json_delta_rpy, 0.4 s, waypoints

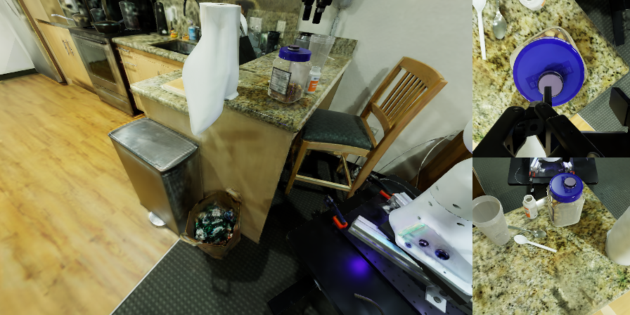R 552 55 266, 0 0 -100, -96 27 0, 62. Camera 20 599 325, 64 -38 -67, -46 -88 6

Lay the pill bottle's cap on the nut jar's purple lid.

{"done": true}
